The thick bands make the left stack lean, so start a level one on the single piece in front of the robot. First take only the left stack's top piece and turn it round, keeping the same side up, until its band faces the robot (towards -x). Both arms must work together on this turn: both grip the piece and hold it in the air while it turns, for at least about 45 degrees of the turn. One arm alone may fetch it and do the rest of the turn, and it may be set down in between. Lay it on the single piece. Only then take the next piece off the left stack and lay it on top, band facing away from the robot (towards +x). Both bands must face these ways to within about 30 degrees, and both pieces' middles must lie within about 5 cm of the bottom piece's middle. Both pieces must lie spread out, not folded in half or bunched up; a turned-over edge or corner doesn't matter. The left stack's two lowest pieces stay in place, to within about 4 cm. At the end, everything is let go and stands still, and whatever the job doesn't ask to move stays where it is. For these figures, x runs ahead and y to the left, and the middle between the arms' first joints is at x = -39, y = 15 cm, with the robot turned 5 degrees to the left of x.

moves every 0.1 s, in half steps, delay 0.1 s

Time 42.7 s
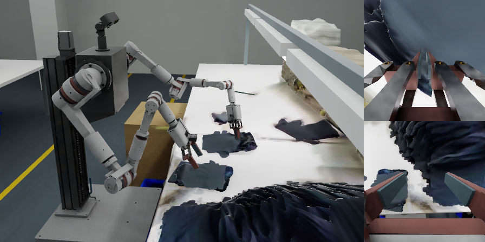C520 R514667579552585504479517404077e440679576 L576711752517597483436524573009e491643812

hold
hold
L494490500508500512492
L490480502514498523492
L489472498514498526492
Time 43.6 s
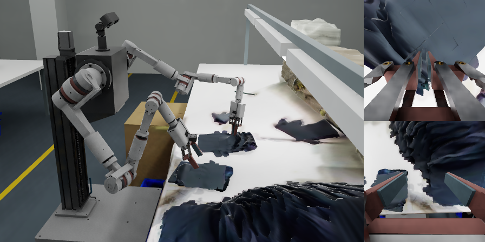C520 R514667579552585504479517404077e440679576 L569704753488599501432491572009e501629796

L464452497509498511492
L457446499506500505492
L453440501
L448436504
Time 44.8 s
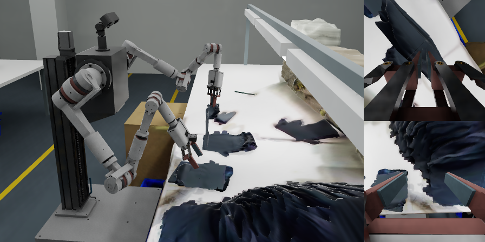C520 R514667579552585504479517404077e440679576 L535654746497599490432505573009e499630808

L477442460485500484492
L486468477491500492492
L497492494
hold
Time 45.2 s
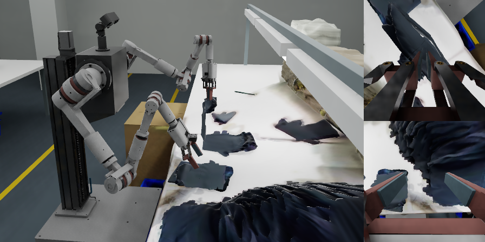C520 R514667579552585504479517404077e440679576 L532648742502599485433512573009e499629807

hold
hold
hold
hold
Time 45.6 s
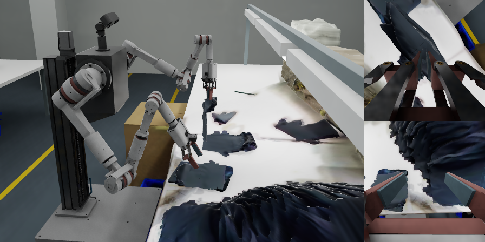C520 R514667579552585504479517404077e440679576 L532648742502599485433512573009e499629807

hold
hold
hold
hold
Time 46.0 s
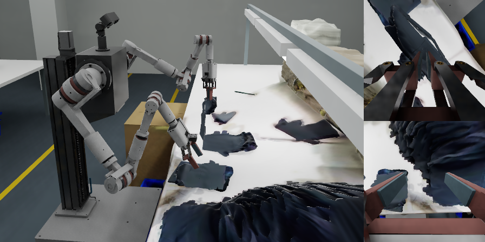C520 R514667579552585504479517404077e440679576 L532648742502599485433512573009e499629807

hold
hold
hold
hold
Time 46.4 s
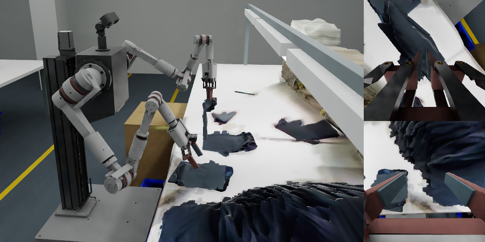C520 R514667579552585504479517404077e440679576 L532648742502599485433512573009e499629807

hold
hold
hold
hold
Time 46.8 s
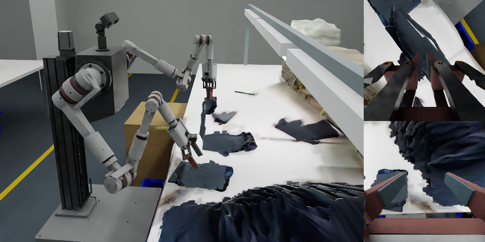C520 R514667579552585504479517404077e440679576 L532648742502599485433512573009e499629807

hold
hold
hold
hold
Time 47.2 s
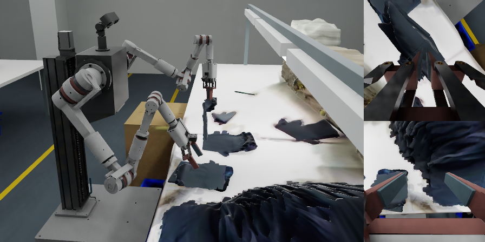C520 R514667579552585504479517404077e440679576 L532648742502599485433512573009e499629807

hold
hold
hold
hold
